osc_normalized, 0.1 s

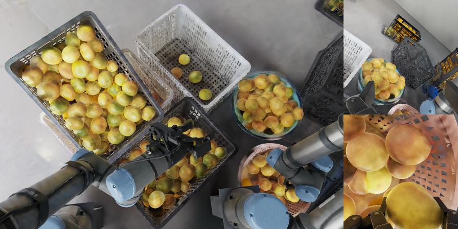R 15 -652 138, -41 -2 -91, -75 -55 36, 61. L 265 -152 617, 50 -81 -31, -54 -57 61, 88. Camera 93 5 1332, 30 -9 -95, -10 -99 6

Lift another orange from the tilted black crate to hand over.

[0.000, 0.000, 0.000, 0.000, 0.000, 0.000, 0.52, 0.183, 0.103, -0.034, 0.049, 0.038, 0.127, -1.00]
